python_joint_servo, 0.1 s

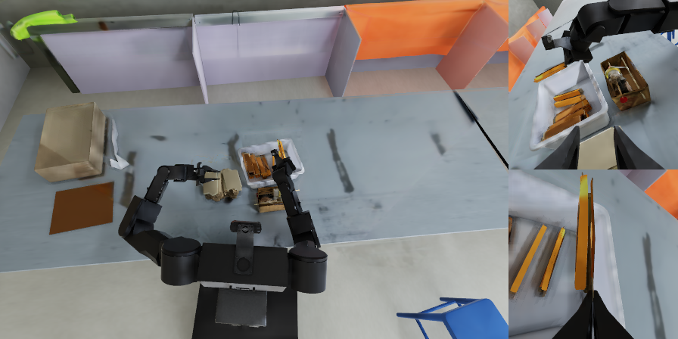R joints -30 8 21 -89 16 6 67, 582 -162 155, 81 -18 -56, 20 -81 55, 1. L joints 37 -45 -25 91 35 -69 -8, 424 160 252, 17 -94 -30, -92 -5 -39, 29. Camera -170 -38 1333, 51 3 -86, 6 -100 1
right.servo_j([-0.519, 0.138, 0.373, -1.549, 0.271, 0.097, 1.161])
right.gripper.move(0.001)
left.servo_j([0.644, -0.788, -0.444, 1.581, 0.615, -1.203, -0.143])
left.gripper.move(0.029)

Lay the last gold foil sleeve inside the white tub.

right.servo_j([-0.543, 0.095, 0.336, -1.477, 0.307, 0.084, 1.182])
right.gripper.move(0.000)
left.servo_j([0.656, -0.802, -0.471, 1.584, 0.607, -1.185, -0.118])
left.gripper.move(0.030)
